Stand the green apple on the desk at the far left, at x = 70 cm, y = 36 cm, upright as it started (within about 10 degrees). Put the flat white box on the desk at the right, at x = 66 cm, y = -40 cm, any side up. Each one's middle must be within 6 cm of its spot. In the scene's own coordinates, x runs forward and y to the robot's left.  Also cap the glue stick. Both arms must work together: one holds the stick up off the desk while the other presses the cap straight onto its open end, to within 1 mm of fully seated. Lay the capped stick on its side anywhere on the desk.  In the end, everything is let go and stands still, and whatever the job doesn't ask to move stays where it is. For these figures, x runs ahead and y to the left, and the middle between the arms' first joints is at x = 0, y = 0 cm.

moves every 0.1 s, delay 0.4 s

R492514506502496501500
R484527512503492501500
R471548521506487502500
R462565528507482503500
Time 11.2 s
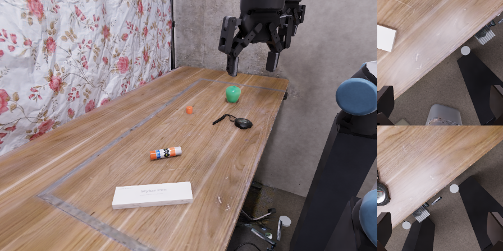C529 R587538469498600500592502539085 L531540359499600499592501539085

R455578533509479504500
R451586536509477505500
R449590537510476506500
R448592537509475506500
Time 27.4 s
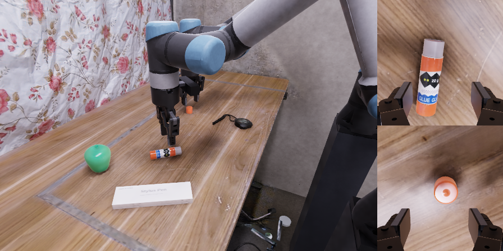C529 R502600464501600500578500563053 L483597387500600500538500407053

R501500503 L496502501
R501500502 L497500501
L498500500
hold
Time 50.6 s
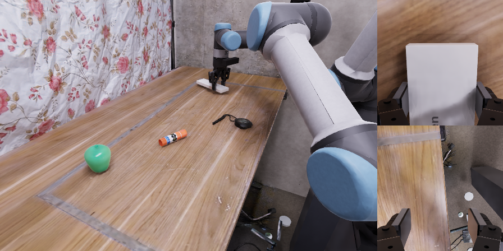C529 R615538510500600500584500446052 L539611529500600500423500437054

hold
hold
hold
hold
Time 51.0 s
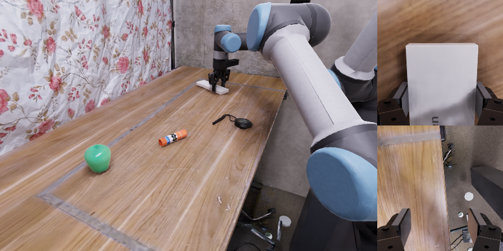C529 R615538510500600500584500446052 L539612529500600500423500437054

L500499500500500500526
L500499500500500500526
L500499500500500500526
L500499500500500500526
L500483500500500500526
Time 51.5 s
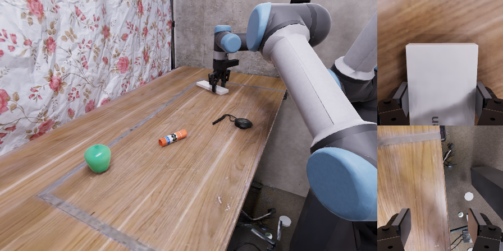C529 R615538510500600500584500446052 L539612528500600500423500437054

L500467500500500500513
L502450496
L503436492
L505440487
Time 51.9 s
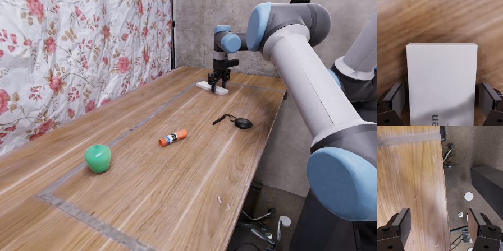C529 R615538510500600500584500446052 L539612528500600500423500437073

L507447483
L507460483
L507470484
L505480489
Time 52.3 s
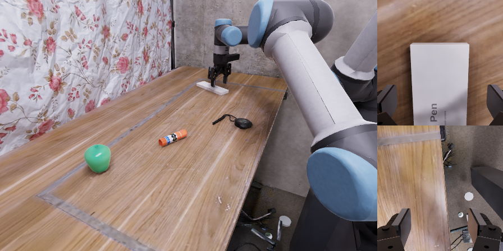C529 R615538510500600500584500446052 L539604527500600499423500437080

L503486493
L502491497
L502493499
L501495500
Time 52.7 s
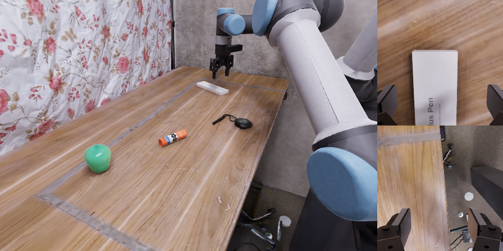C529 R615538510500600500584500446052 L540593523500600500423500437080

L501495500
L501497501
hold
hold
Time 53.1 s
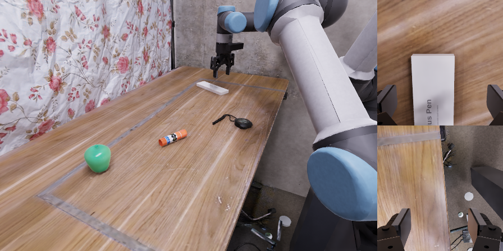C529 R615538510500600500584500446052 L541592522500600500423500437080

hold
hold
hold
hold
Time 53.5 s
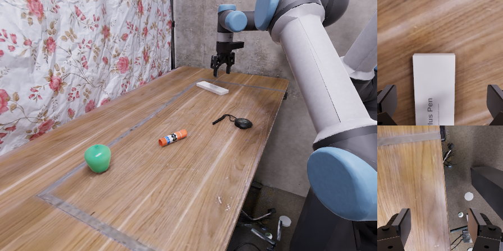C529 R615538510500600500584500446052 L541591522500600500423500437080

hold
hold
hold
hold
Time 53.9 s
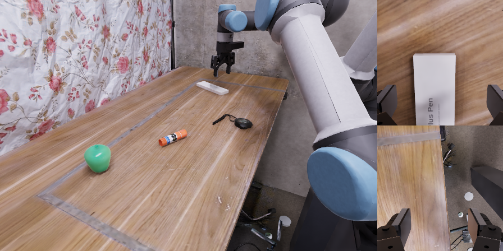C529 R615538510500600500584500446052 L541591522500600500423500437080

hold
hold
hold
hold
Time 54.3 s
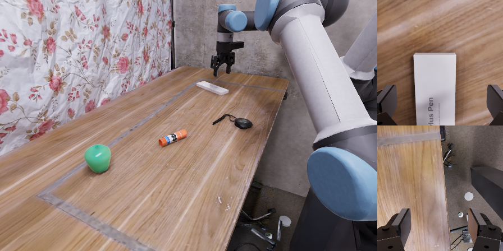C529 R615538510500600500584500446052 L541591522500600500423500437080

done
